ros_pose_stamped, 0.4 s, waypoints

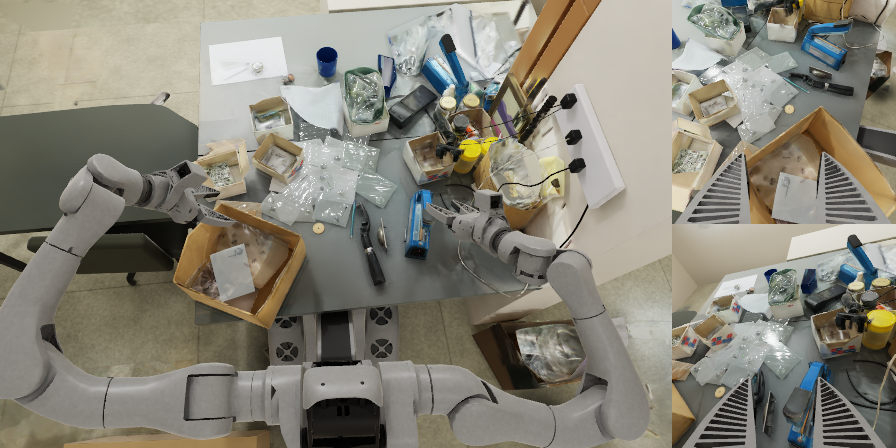R 464 -296 310, 67 31 -67, 19 -95 -25, 71. L 445 281 377, 22 -44 -87, -88 -47 2, 83. Camera -12 19 1357, 38 -2 -92, -3 -100 1
right_pose: {position: {x: 0.4643, y: -0.2965, z: 0.3102}, orientation: {x: -0.913, y: -0.039, z: -0.376, w: 0.156}}
right_gripper: {position: 0.0705}
left_pose: {position: {x: 0.4452, y: 0.2811, z: 0.3769}, orientation: {x: 0.830, y: -0.496, z: 0.215, w: 0.139}}
left_gripper: {position: 0.0828}

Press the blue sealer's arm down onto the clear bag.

right_pose: {position: {x: 0.4629, y: -0.2979, z: 0.3159}, orientation: {x: -0.913, y: -0.039, z: -0.375, w: 0.155}}
right_gripper: {position: 0.0724}
left_pose: {position: {x: 0.4447, y: 0.2815, z: 0.3867}, orientation: {x: 0.831, y: -0.493, z: 0.216, w: 0.141}}
left_gripper: {position: 0.0839}
